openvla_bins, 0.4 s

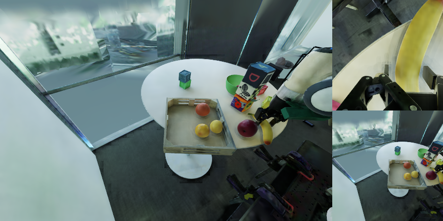R 476 65 600, 0 70 72, -100 -4 3, 60. Camera 493, 0 -70 -72

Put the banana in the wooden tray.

128 128 127 128 128 127 30
